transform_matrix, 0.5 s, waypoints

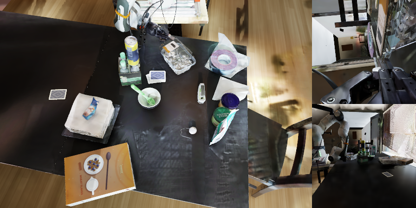R 308 56 80, 49 87 -9, -10 -5 -99, 4. Camera 1186 -33 950, -46 0 -89, -1 100 0
matrix: 0.868 -0.101 0.486 0.308 -0.493 -0.052 0.869 0.056 -0.062 -0.994 -0.094 0.080; gripper: 0.004

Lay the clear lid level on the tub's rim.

matrix: 0.860 -0.093 0.502 0.311 -0.506 -0.026 0.862 0.056 -0.067 -0.995 -0.069 0.077; gripper: 0.000
